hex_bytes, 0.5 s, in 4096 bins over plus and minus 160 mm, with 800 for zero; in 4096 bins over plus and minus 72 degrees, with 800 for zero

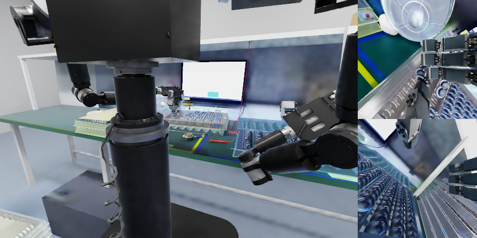R 476 148 617, 37 35 86, -92 0 40, 114, tips -112 -40 144, -162 -174 130, -137 -196 130, -109 -214 123. L -30 253 1129, -11 99 9, 35 -5 94, 7, tips -110 72 126, -93 91 115, -61 99 114, -41 120 109. Camera 353, 0 28 96, 100 1 0

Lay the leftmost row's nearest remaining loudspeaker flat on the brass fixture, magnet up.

8008008008008008000008008008008008008008008008008008008007AE78178081582584CF2F800800800800800800800800800800800800
